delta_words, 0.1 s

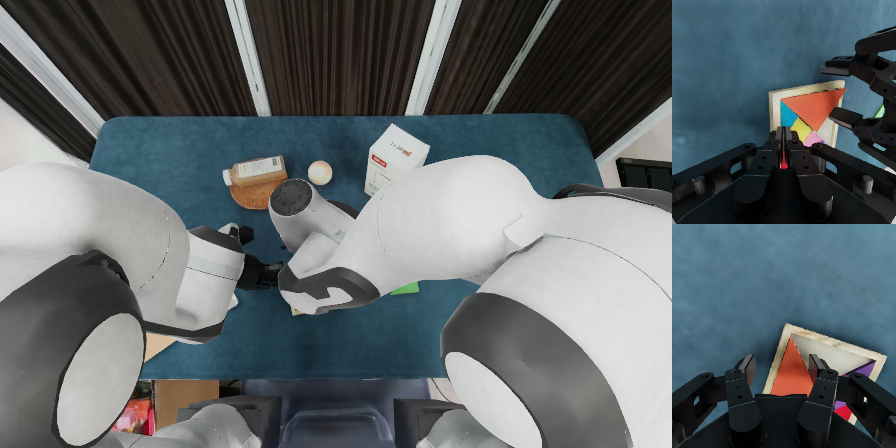R -47 826 262, 7 100 0, 52 -3 -85, 54. L -117 826 209, 60 80 1, 79 -59 19, 2. Camera 856, 0 92 40, 100 0 0

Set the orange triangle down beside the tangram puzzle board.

R left 7 up 13 near 4 tipleft 1 close 34 L down 27 near 5 tipnear 2 cw 2 tipleft 1 close 2
